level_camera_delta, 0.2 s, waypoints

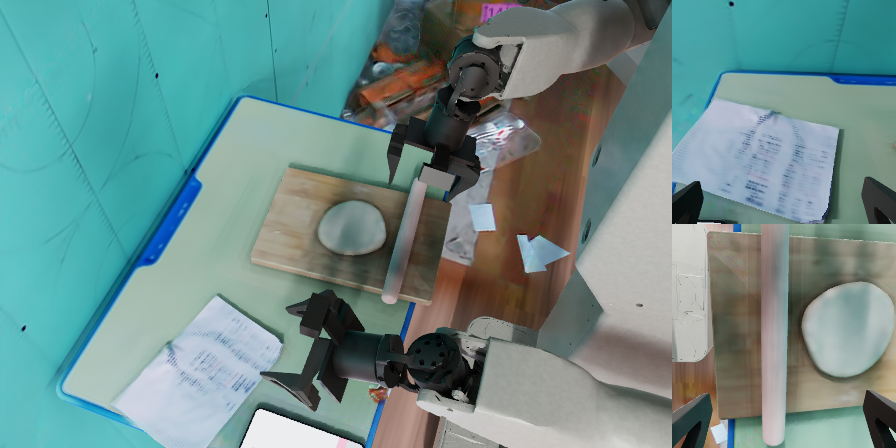R 131 733 581, -23 95 -19, -95 -18 26, 88. L -66 738 328, -88 36 31, 32 -3 95, 89. Camera 868, 0 82 57, 100 0 0

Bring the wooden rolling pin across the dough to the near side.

R500501503501501500502
